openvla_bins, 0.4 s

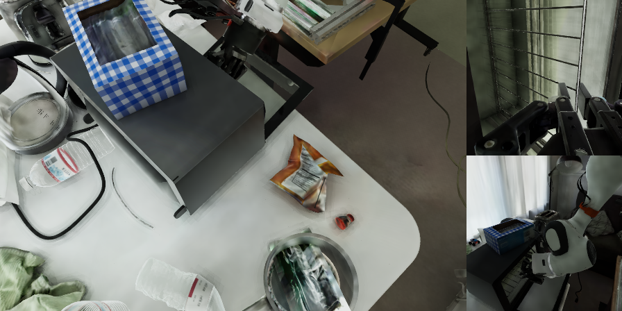R -48 -133 650, -51 79 35, 47 -9 88, 15. Camera 610, -2 -45 -89

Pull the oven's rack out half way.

154 104 140 128 128 128 1
